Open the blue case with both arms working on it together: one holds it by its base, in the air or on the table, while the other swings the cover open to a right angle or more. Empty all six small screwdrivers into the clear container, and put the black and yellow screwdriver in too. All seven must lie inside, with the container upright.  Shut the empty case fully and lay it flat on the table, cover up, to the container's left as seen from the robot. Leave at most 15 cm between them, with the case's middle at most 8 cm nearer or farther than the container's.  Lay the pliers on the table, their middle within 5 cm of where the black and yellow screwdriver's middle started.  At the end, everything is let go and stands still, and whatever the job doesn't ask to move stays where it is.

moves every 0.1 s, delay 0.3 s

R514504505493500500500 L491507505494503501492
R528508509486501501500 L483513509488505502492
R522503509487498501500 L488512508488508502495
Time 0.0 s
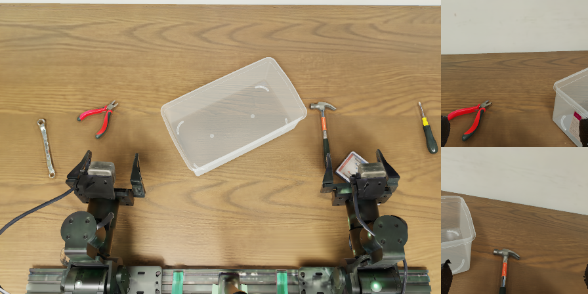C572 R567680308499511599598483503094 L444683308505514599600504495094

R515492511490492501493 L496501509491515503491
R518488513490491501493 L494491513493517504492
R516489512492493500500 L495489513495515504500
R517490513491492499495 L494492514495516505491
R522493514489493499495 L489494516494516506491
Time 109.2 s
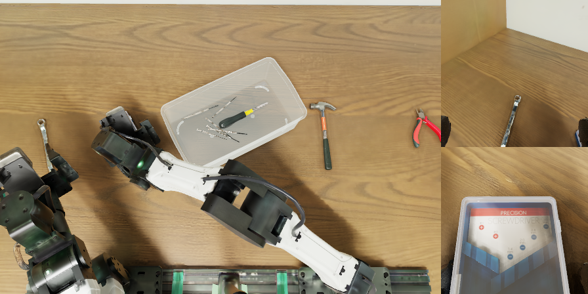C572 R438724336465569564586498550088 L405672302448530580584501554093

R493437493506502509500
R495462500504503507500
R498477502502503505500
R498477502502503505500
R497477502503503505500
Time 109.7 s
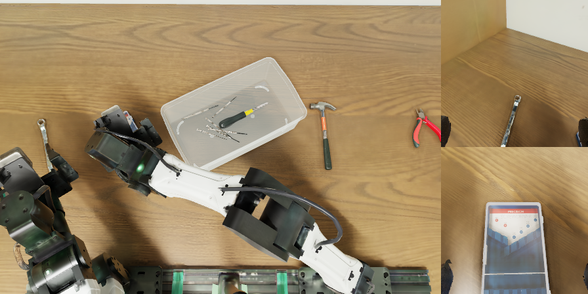C572 R442708329465570563585496552093 L405672302448530580584501554093

R497477502503503505500
R497478501502502505500
R496481501502501504500
R496487500501500503500
R497495499
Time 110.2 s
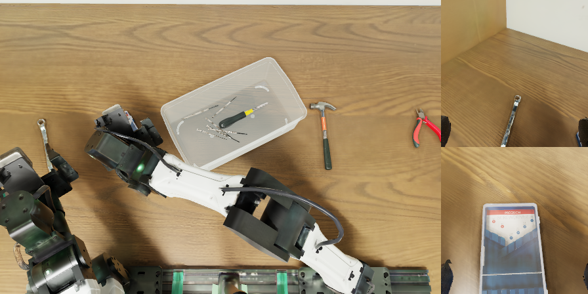C572 R442707329466569564586496550093 L405672302448530580584501554093

R497499500
R497499500
R498499500
hold
hold
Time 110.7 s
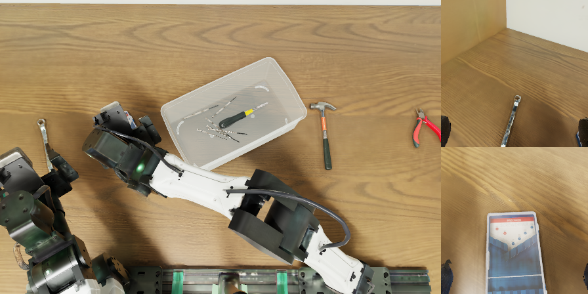C572 R442703329464567565587498549093 L405672302448530580584501554093

hold
hold
hold
hold
hold
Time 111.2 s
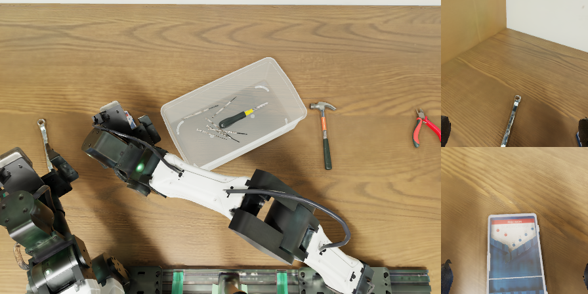C572 R442702330464567565587498549093 L405672302448530580584501554093

hold
hold
hold
hold
hold
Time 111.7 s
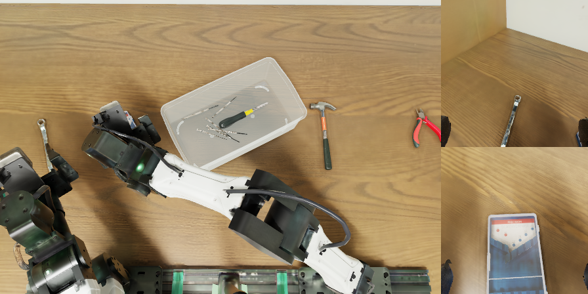C572 R442702330464567565587498549093 L405672302448530580584501554093

hold
hold
hold
hold
hold
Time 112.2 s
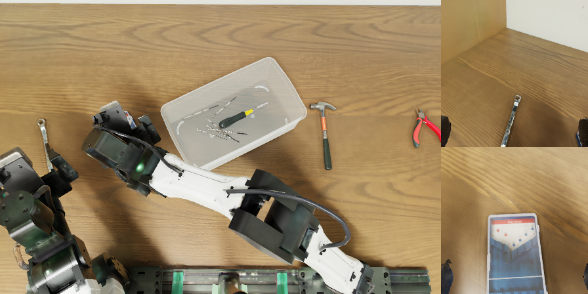C572 R442702330464567565587498549093 L405672302448530580584501554093

done
